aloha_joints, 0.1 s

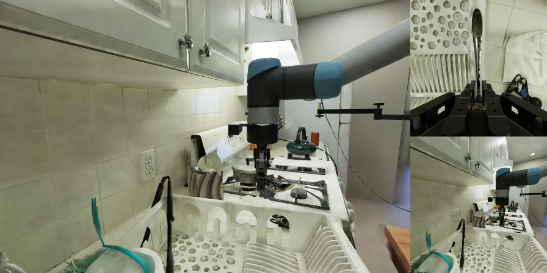R joints -198 -84 111 -116 -90 -11, 512 -22 179, 0 0 -100, -11 -99 0, 10. Camera 567 486 380, 17 -97 -15, -99 -17 -2
[-3.448, -1.467, 1.930, -2.031, -1.572, -0.194, 0.11]

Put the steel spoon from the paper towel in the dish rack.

[-3.243, -1.300, 1.944, -2.207, -1.570, 0.011, 0.00]
